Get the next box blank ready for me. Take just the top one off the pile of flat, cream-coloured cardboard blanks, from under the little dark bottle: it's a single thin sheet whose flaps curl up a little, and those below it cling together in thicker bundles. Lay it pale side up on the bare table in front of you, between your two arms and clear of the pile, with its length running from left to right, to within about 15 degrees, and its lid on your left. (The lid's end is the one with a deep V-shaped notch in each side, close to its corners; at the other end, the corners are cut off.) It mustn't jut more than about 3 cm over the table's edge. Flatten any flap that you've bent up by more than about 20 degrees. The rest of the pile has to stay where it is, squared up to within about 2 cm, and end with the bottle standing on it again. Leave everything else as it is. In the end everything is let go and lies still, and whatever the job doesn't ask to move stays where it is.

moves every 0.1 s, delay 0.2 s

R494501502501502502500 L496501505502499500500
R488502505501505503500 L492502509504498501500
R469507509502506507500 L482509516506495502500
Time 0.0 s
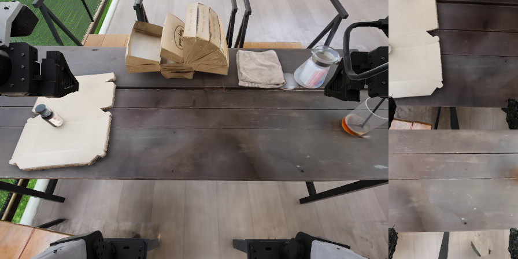C561 R574567307502590544600500495094 L437566312503588548600498498094

R454509513504507510500 L472514521508491502500
R437513514504506512500 L462519523509488503500
R428512515506506514500 L457519525510486504500
R422510515507506515500 L455520526511485504500
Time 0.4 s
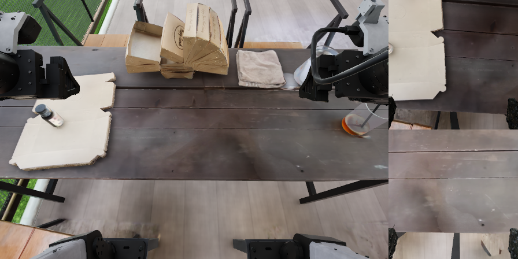C561 R562572310495591542600507496094 L433572315501588547600498503094

R422510516507507516500 L454520526512485504500
R422510518506507516500 L453522527511484504500
R421512520505506516500 L452523527510484504500
R419518522504505516500 L451525529510484504500
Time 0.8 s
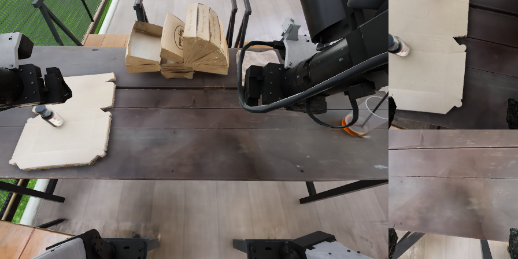C561 R535579311482589541598519501094 L420583319492586550599499517094

R418521521503504516500 L450527528509484504500
R418521520503504517500 L450528526509484504500
R417518520503504517500 L450527526509483504500
R416518519503503518500 L454526523508484503500
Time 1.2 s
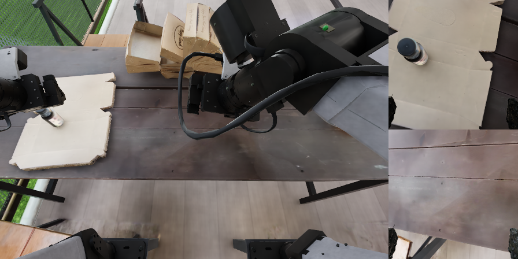C561 R508587314470586540595532503094 L408594325483584551595500532094

R414519518502503518500 L456525521507485503500
R414520517502502518500 L463521517506488503500
R412518515502501519500 L468518513505489502500
R410514515503501520500 L477513508503492502500
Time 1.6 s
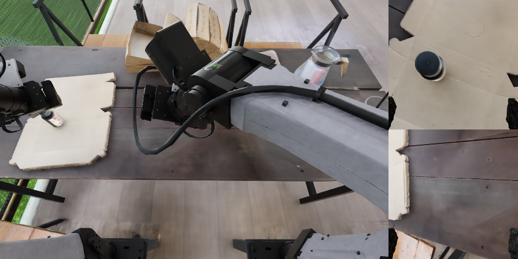C561 R486596316460583539591541504094 L398604330476583551590500543094

R408509515504500521500 L483510505502494501500
R413508513503500520500 L488506503502496501500
R419511510502500519500 L490504502502497501500
R433510507502500516500 L491503501502497501500
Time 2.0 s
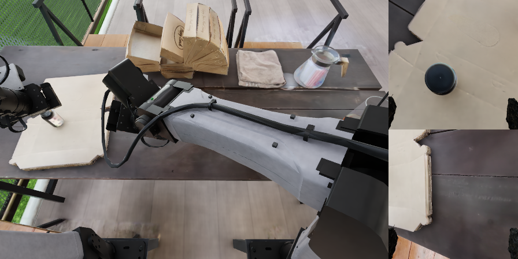C561 R461610317452580536586550504094 L392609332472582550587500549094

R444509504501499514500 L492503500501497501500
R459503503501499511500 L492503500
R469498503501499509500 L493503500
R478492504501500507500 L494503500
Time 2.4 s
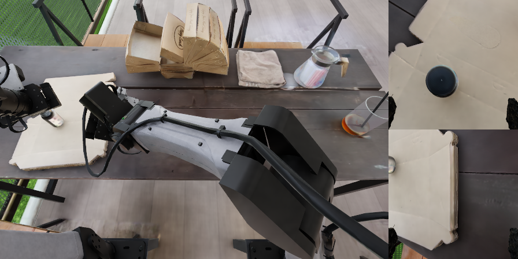C561 R441621317444575535581558505094 L391609333471581550587500550094

R482490504501500506500 L496502500
R485489503501500506500 L498500500
R487491502501500505500
R488493502501499505500
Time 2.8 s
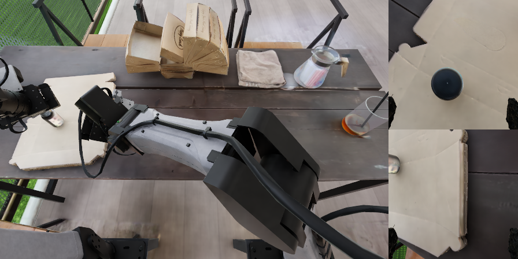C561 R438622318442573535580560505094 L390610333470581550586500552094

R488493502501499505500
R489493502501499504500
R492495501
R496497500
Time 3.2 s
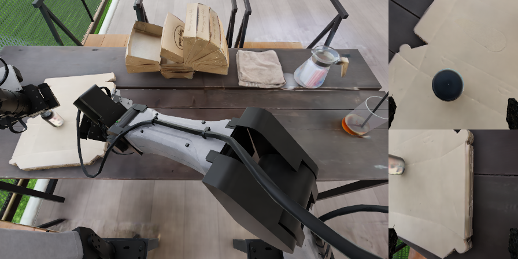C561 R436621318440572536578562506094 L389610333469581550585500552094

hold
hold
hold
hold
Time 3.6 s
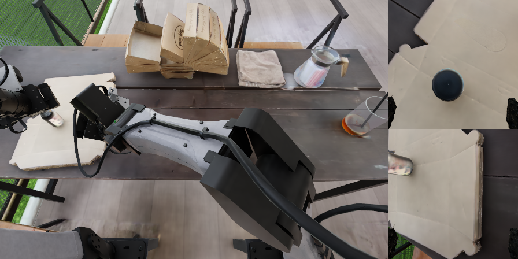C561 R434620318438570536576564507094 L389610333469581550585500552094

R498504502 L498507503499500499494
R495506504 L496514506498500498494
R490510507 L492528510495500497484
R487513508 L489536514494500496487
R485514509 L488531516495500496486
R484514509500501499500 L487520518497500498492
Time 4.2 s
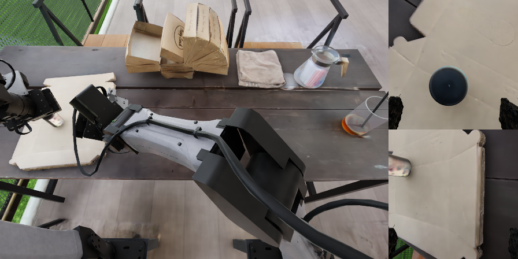C561 R432622320438570535577564507094 L389618333472585545585500552079

R485512508 L489506517500500500493
R487511507 L491499516
R491510504 L494495512502501501479
R494510504 L495493510502500501480
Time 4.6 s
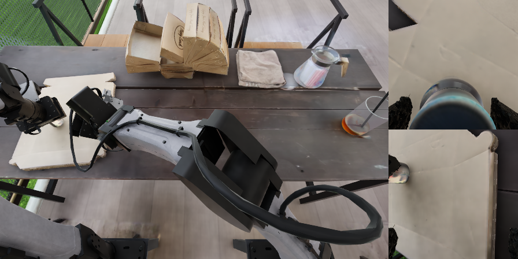C561 R426626323437569536576565507094 L387629335476589538585500553067

R498509502 L495492509502500501474
R500509500499501497500 L496492508502501501483
R503508499498501497500 L500501502500501500491
R504507498498501497500 L503509497498500499491
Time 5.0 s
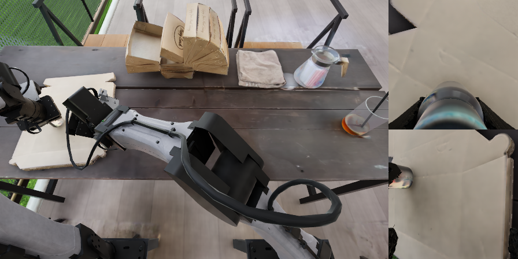C561 R422627324436568536575566508094 L386629336476589539585500553040

R504506498499501497500 L503509497498500499491
R504506499499501497500 L503509497
R504506499499501497500 L503508497
R504506499499501497500 L503508497
R504505499 L503508497
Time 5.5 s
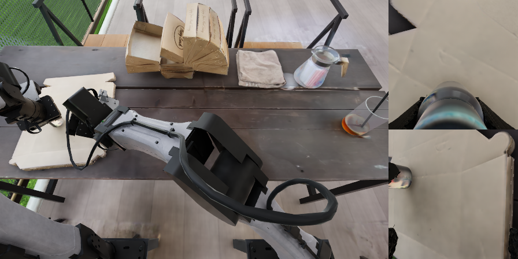C561 R422628324436568536575566507094 L386629336476589539585500553040

R503503500 L503508497
R502501500 L503508497
L503508497
R501500502 L503508497
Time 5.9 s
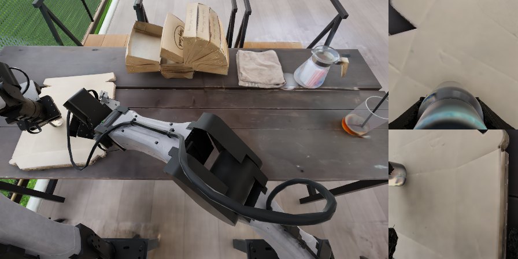C561 R423629324438570535576565506094 L386629336476589539585500553040

L503508497
L503508497
L503508497
L503508496
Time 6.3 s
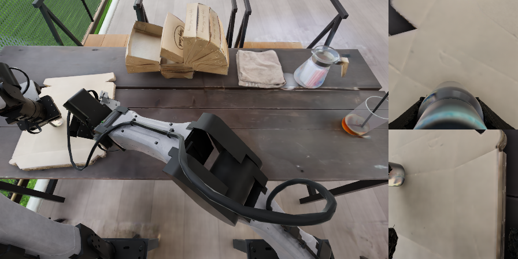C561 R423629324438570536577564506094 L386629336475589539585500553040

L503508496
R500499500500500500460 L503508496
R500500500500500500460 L503508496
R500500500500500500460 L503508496
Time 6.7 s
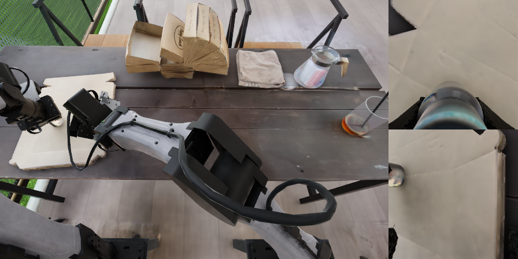C561 R423629324439570536577564506094 L386629336475589539585500553040

R498498501500499501460 L505508496497501498490
R498497500500499501460 L505508495497501497490
R497497500500499502474 L505508495497501497490
R498498500500499501491 L505508495497501497490
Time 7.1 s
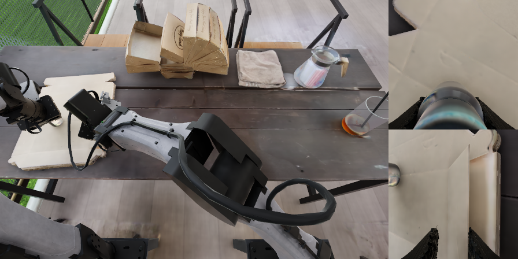C561 R424630324440571536577563505017 L385629337474588540585501553040

L505507495497501497490
L505507495497501497490
L505507495497501498490
L505507495497501498490
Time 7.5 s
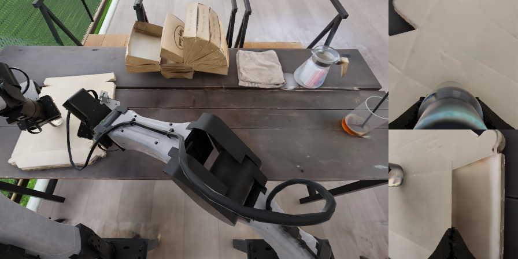C561 R423629324439571536577564506002 L385629337474588540585501553040

L505507495497501497490
L505507495497501497490
L505507495497501497490
L505507495497501498490
L505507495497501498490
L505507495497501497490
L505507495497501497490
L505508495497501497490
L505507495497501497490
L505507495497501497490
L505507495497501498490
L504507495497501498490
R501499499 L504492495496500497490
R502498498499500499499 L503476495495500497490
R503492498 L502459496496500497490
R504485497 L502443498
R503478497499499498499 L498437504503500501490
R503471496499498498499 L495433509507500504490
R506470496500493498499 L495440510509500505490
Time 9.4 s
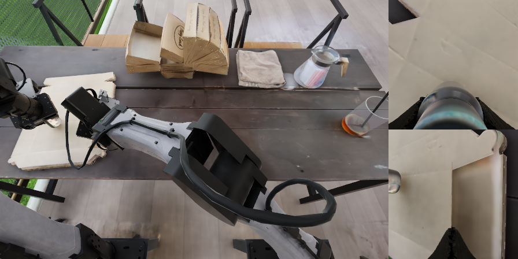C561 R423628324439571536577563505002 L386625334479592532585501553040

R512475495501488497499 L495444511510500506490
R529486494502478493499 L495449511510500506490
R543486499503471490499 L495451511510500506490
R565485505505463488499 L495452511510500506490
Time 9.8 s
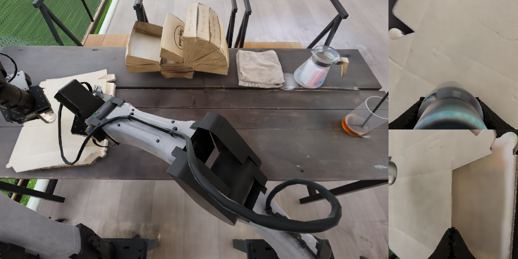C561 R423625323438572531578562510002 L386621335479593531585501553040

R580482507506457487499 L495453511511500506490
R587481506508454487499 L495453511511500506490
R587482503509453487499 L495453511511500506490
R583482500510453488499 L495456510510500506490
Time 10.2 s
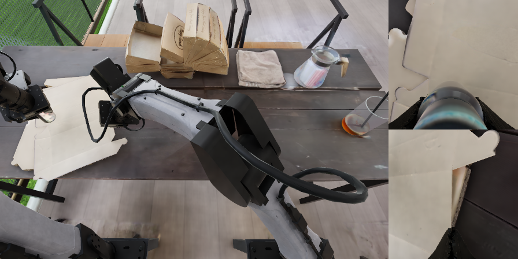C561 R440625330440579514577552535002 L386620335479593531585501553040

R578478500511453490499 L497463507509500505490
R576480501512455492499 L499477504506500503490
R578487501512456492499 L500492501
R580497501511458491499 L500502501
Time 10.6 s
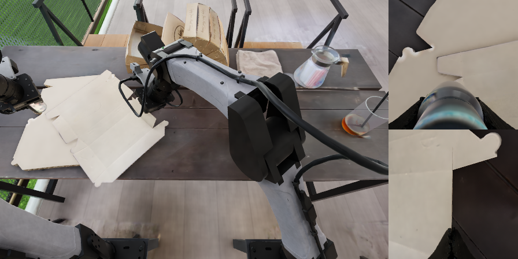C561 R466622339447585502563538568002 L384609337475589538584501554040

R580500502511459492499 L500504501
R579506504512461493499 L500504501
R580512505512463493499 L500504500
R573518503510468494499 L500504500
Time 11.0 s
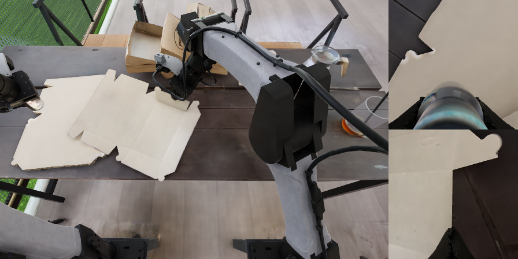C561 R490618347452588500536520591002 L384607338474588540584501554040

R567521502508473494499 L500504501
R554526497504479495499 L500504501
R545531492500483495499 L500504501
R531531487496488496499 L500504500
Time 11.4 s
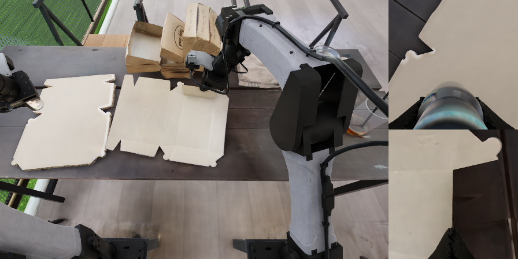C561 R512619356455589504513502599002 L384607338474588540584501554040

R522529486495492497499 L500504500
R513523484494495497499 L500504500
R509519483493498498499 L500504501
R507515484493499498499 L500504500
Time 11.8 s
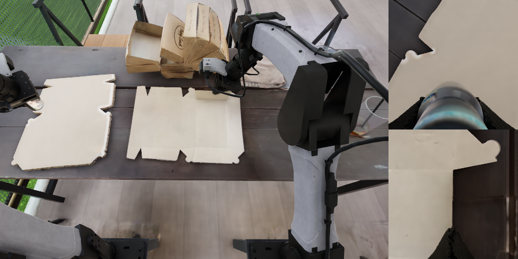C561 R521625357456590502503499600002 L384607338474588540584501554040

R507513484493499498499 L500503500
R507511485493499498499 L500503500
R507511485493499498499 L501503501
R507511484493500498499 L501503501
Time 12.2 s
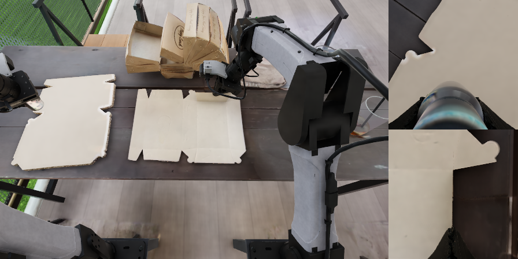C561 R521627356457590502502499600002 L384607338474588540584501554040

R507511485493500498499 L500503500
R506509486494500498499 L500502500
R504503490496500499499
R503501492497500499499
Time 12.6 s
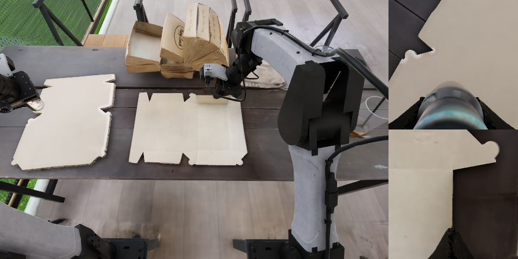C561 R522629355457591499502502600002 L384608338474588539584501554040

R501499493
R501499494
R501499494
R501499494
R501499494
R501499494
R501499495
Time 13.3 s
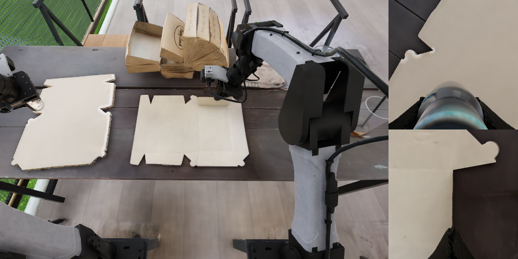C561 R523630354458591498501503600002 L384608338474588539584501554040

R501499497
R500499498
R500499498
hold
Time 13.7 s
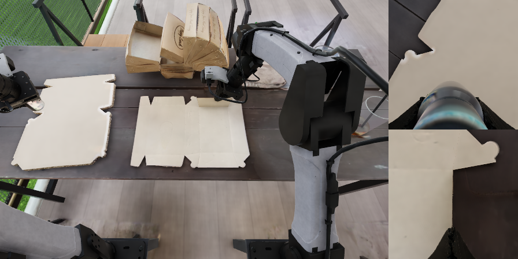C561 R523630353458591497501503600002 L384608338474588539584501554040

R500498502
R500498502
R500498502
R500498502
R500499502
R500498502
R499498502
R500498501500500500521 L498502502501500501490
R500499499500500500521 L497504504502500501490
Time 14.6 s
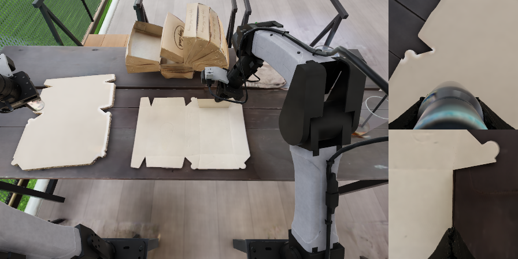C561 R523630352459591496501505600002 L384608338474588539584501554040

R500486499503500501517 L497514504502500502490
R499474502506500501500 L498522504503500502490
R498462506511500501500 L499529502
R497450513515500502500 L498529501
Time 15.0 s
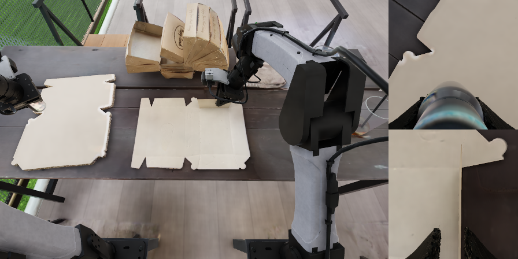C561 R523630350460591493502509600023 L384611338474588540584501554040

R496451514522499503500 L497526503502500502490
R494459512526499503500 L497523503502500502490
R493478503527499503500 L498520503
R491491501529499503500 L498519501
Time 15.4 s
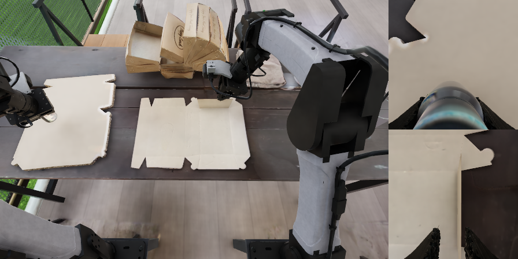C561 R524622350460591499502503600023 L386621336475588539584500554040

R491511504528499503500 L499515501501500501490
R488523509526498503500 L498513501
R488530518523498503500 L498508502
R489531522519498502500 L500508499500501500490
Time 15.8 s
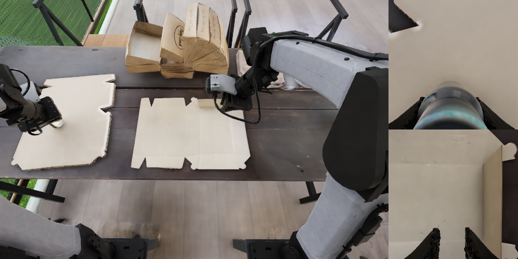C561 R526623339460591509503492600023 L386629335475589539584500554040

R490522524516498502506 L501509497
R490519523513498502506 L502510496
R491515521509498502516 L502510495497500499514
R492514518505498502513 L503509494496500499506
